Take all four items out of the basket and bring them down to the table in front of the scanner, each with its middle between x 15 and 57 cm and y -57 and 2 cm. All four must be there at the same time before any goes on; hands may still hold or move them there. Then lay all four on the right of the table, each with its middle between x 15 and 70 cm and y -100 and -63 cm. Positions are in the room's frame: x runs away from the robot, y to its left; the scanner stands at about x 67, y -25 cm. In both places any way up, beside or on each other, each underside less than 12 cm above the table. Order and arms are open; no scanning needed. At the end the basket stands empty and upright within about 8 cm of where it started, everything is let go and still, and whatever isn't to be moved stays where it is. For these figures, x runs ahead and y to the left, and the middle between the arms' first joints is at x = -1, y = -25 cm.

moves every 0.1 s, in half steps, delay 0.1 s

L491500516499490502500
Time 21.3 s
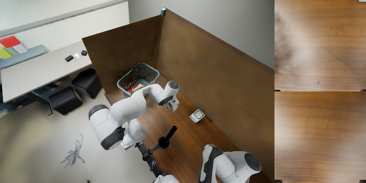C558 R625716247501600500558499418079e530631181 L556715350501600501556500417079e460631283

L483500533499480502500
L467500556499464504500
L458502577498454506500
L451504587497448510500
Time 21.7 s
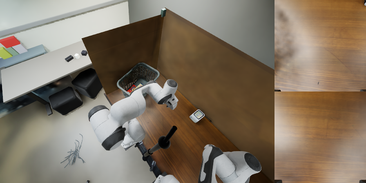C558 R625716247501600500558499418079e530631181 L553714353502600501565499424078e461631283

L450506594495448512500
L450508594494446513500
L452508596493446515500
L450508594493446515500
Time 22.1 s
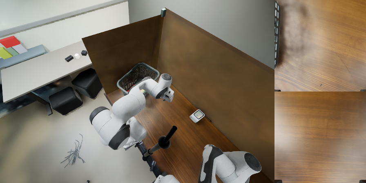C558 R625716247501600500558499418079e530631181 L545714367501600499585499447078e466629283

L450508594493446515500
L450508594493446515500
L450506594491446516500
L450506594491446516500
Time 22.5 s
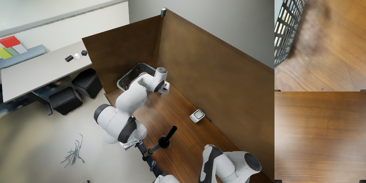C558 R625716247501600500558499418079e530631181 L538714380499600497596500473078e473627288

L450506594491446516500
L450508594493446515500
L450508594493446515500
L449510596491446513500
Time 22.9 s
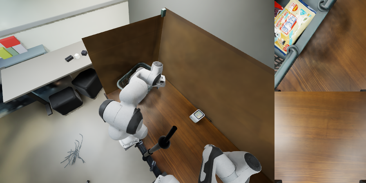C558 R625716247501600500558499418079e530631181 L531714393497600494600503500078e479625295

L449508596490446515500
L449508596490446515500
L449508596490446515500
L450510594491446513500
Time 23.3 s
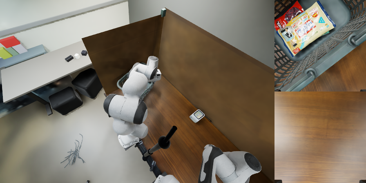C558 R625716247501600500558499418079e530631181 L524714406496599490596506528078e484624305

L452510593491446513500
L456512588490446512500
L459514584489448509500
L467522575489450509500
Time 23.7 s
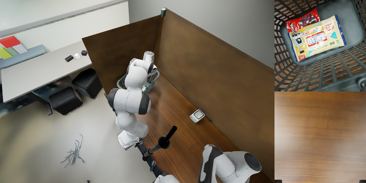C558 R625716247501600500558499418079e530631181 L516715419495599488584511553078e488625315

L474526567489452506500
L481534555490454505500
L487536549489456504500
L489556546489468504500
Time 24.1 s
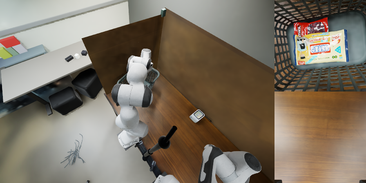C558 R625716247501600500558499418079e530631181 L512717426494599485571514569078e491627323

L488572548486480504500
L493562536487490502500
L500572531487494502500
L503578527489496501500
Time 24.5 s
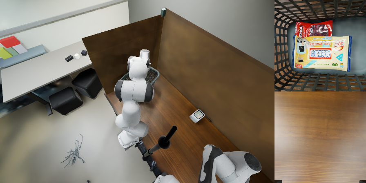C558 R625716247501600500558499418079e530631181 L509725431493598481564519575078e494630331

L509584521490498502500
L510588516492498501500
L508566512493498499500
L511560509493498499500
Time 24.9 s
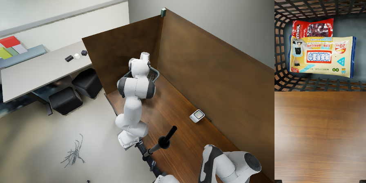C558 R625716247501600500558499418079e530631181 L510737433491597476563524574078e497633338

L511552509494498498500
L512542508
L512542508496500499500
L512540508
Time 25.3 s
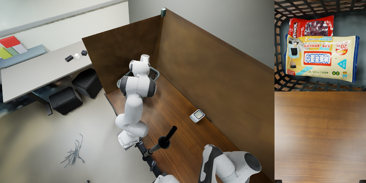C558 R625716247501600500558499418079e530631181 L510743433490596475562526574078e499635342

L512538508
L512534508
L512532508
L512530508496500499500
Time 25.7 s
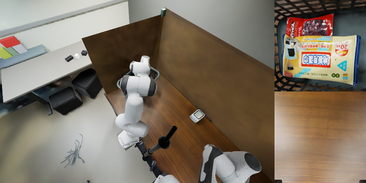C558 R625716247501600500558499418079e530631181 L510746433490596474563526573078e499636343

L513530506
L513530506
L510524506
L510520506
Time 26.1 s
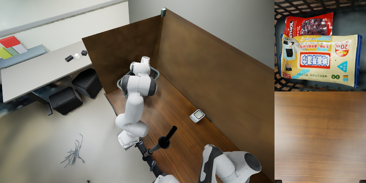C558 R625716247501600500558499418079e530631181 L510749433489596473563528573078e500637345

L510514506
L510512506
L510512506
L509512505
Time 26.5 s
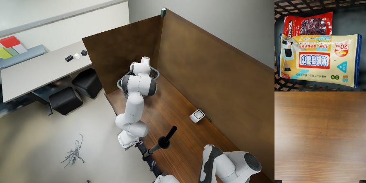C558 R625716247501600500558499418079e530631181 L511749433490596473562527573078e500638346

L505510504
L503506503
hold
hold
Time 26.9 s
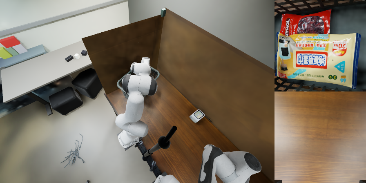C558 R625716247501600500558499418079e530631181 L512751434490596472562528573078e501639347

L498496499
L500496497
L498496496
L498496496
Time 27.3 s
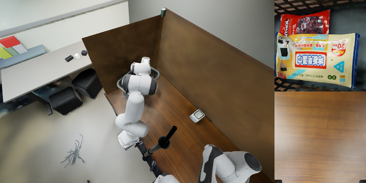C558 R625716247501600500558499418079e530631181 L512751434490596472563528573078e501639347

L498496496
L498498496
L498496496
L498496496
L502522510499498504500
L506548521499498507500
L509576532498500511500
L514600541498500514500
L515600544498498514500
L513604540500498513500
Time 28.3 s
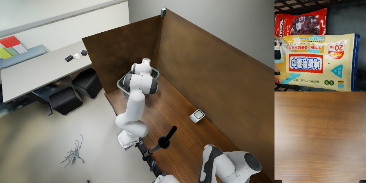C558 R625716247501600500558499418079e530631181 L513758436488595471563530572078e503643352

L508602533502498510500
L505592525502496507500
L503582518503496505500
L504568514502496504500
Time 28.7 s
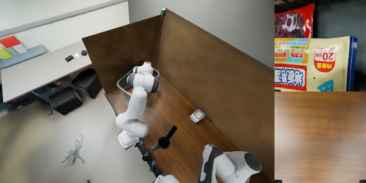C558 R625716247501600500558499418079e530631181 L513773439484594471562532571078e508651360

L505558512502496504500
L506548511500496503500
L505540510499496504500
L503532508496496507500
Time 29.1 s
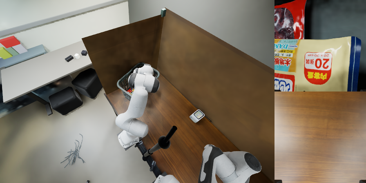C558 R625716247501600500558499418079e530631181 L513779439483594470562533571078e509655362

L503524508495496509500
L502520507494496510500
L500516503490496512500
L497514500488496514500
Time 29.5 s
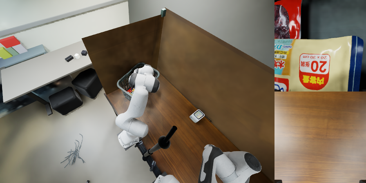C558 R625716247501600500558499418079e530631181 L513782439482593467561536570078e510657364

L491514498490498515500
L485514493491498516500
L478514486490500518500
L472510481490500518500
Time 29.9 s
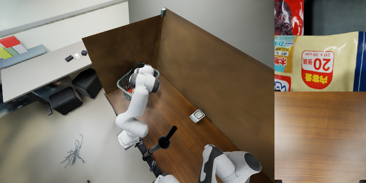C558 R625716247501600500558499418079e530631181 L513782437481591463560541569078e510658365

L466504478489502519500
L456488478489502522500
L447472473488502524500
L444456470488502524500
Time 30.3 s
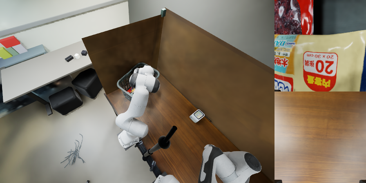C558 R625716247501600500558499418079e530631181 L509782434476587457558548566078e510658365

L445440469489502522500
L452426467492502519500
L458416463494502516500
L460414455493504515500
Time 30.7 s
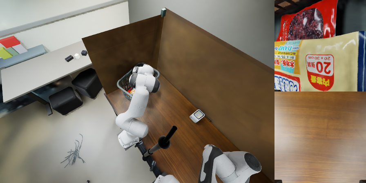C558 R625716247501600500558499418079e530631181 L503775432472583453555555563078e510655363

L461416448493504515500
L462424446493504515500
L462432446494504513500
L461446448495504512500
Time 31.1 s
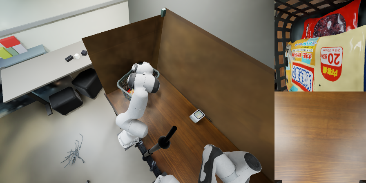C558 R625716247501600500558499418079e530631181 L500764428469581450554558561078e508650358

L461456448495504512500
L462468452497504510500
L467478456499504510500
L470484461499504510500
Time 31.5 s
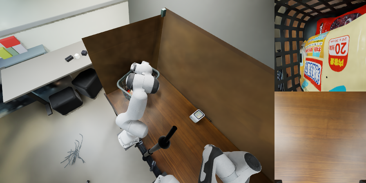C558 R625716247501600500558499418079e530631181 L497760424469580449553559561078e506646355

L473488467499504510500
L478490473501504508460
L481492479501506508460
L482492482502506510460
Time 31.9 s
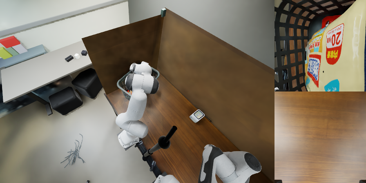C558 R625716247501600500558499418079e530631181 L495759421469580448553560560043e505644353

L482492484502506510460
L482492487502506510474
L484494488502504507476
L487496491502502507476
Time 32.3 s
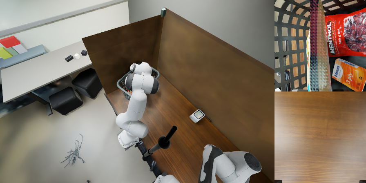C558 R625716247501600500558499418079e530631181 L495758420466579449553561559024e505643352

L490498494502500504477
L493500496
L498500499
hold
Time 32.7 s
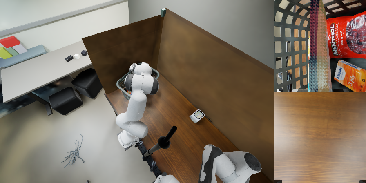C558 R625716247501600500558499418079e530631181 L493758419465579450552561559023e504642350

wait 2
L505470504
L509440508503500500490
L514394512
L521352515504498498490
L526326519507498498490
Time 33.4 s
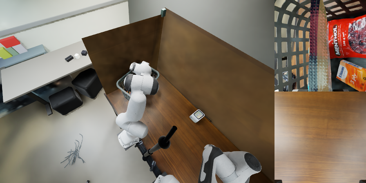C558 R625716247501600500558499418079e530631181 L493749419464579450552562560023e503639347

L523362522508498497490
L523364522508500497490
L523366522505500497490
L526352525504500498490
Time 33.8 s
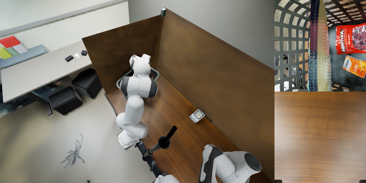C558 R625716247501600500558499418079e530631181 L495729420465581453552558562023e499634339

L531336529507500498490
L532326533507500498490
L537324527508500497490
L540324521508500497490
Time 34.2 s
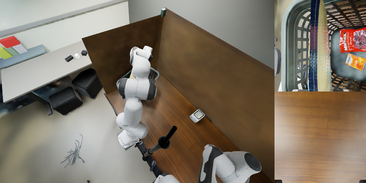C558 R625716247501600500558499418079e530631181 L498706423466583456552556565023e497631333

L562346495504502498490
L583364468500504503490
L594410449496506505490
L598444442496508505490
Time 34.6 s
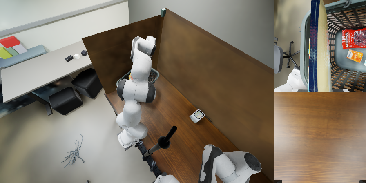C558 R625716247501600500558499418079e530631181 L506686419465583457552555565023e497629329

L592470439493508505490
L567484452495506503490
L561490447493504502490
L562492440494504500490
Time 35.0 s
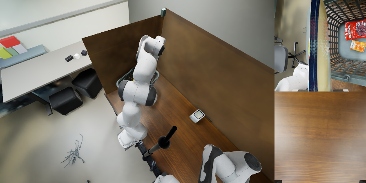C558 R625716247501600500558499418079e530631181 L517684411460581456551559562023e498628326

L568490430493504499490
L563490439494504498490
L569488432494504498490
L574490429493502496490
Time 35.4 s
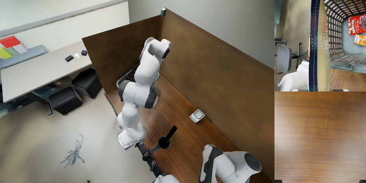C558 R625716247501600500558499418079e530631181 L524684404456578456550562560023e498628323

L581490422491502495490
L570492434492500493490
L572496432492502493490
L571500429491500495490
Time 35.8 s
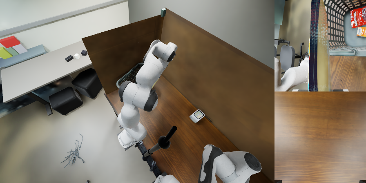C558 R625716247501600500558499418079e530631181 L532684396453577456550564558023e498627321

L578504422488500495490
L567502434490500494490
L567512434490500497490
L567520434490500497490
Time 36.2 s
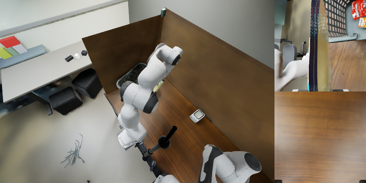C558 R625716247501600500558499418079e530631181 L541687387451574455550567556023e500627319

L573528428487500497490
L563524439488500495490
L564534444490500497490
L564546450490498497490
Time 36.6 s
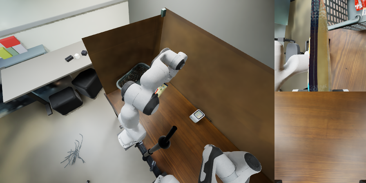C558 R625716247501600500558499418079e530631181 L547691379449572453548570553023e501627319

L570558449489496498490
L562550458490496497490
L565556461489498498490
L566560460487498497490
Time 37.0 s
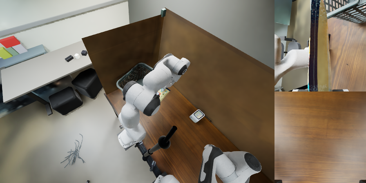C558 R625716247501600500558499418079e530631181 L552699371446569452547572551023e503628319

L572568456486496498490
L564556463487496497490
L565560461487496500490
L568562458487496500490
